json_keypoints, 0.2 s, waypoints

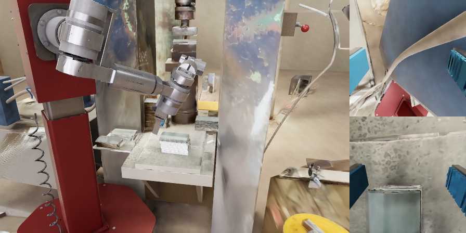R 348 -78 99, -22 26 -94, 74 67 1, 74. L 255 454 475, 55 -4 -83, 47 -81 35, 74. Camera -160 -951 550, 52 77 -37, 83 -56 0
{"right": {"points": [373.8, -108.8, 212.2, 312.9, -109.5, 98.6, 382.5, -46.3, 99.8]}, "left": {"points": [188.5, 458.7, 574.9, 276.7, 415.8, 491.3, 232.9, 492.4, 458.7]}}

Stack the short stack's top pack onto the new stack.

{"right": {"points": [402.0, -158.3, 217.5, 338.0, -156.9, 105.7, 407.6, -93.7, 106.1]}}
